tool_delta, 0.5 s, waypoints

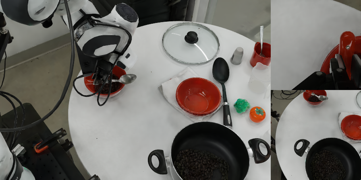R -138 937 729, -35 94 4, -27 -14 95, 15. Camera 1072, 0 81 59, 100 0 0

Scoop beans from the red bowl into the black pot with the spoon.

R511566479488527525485
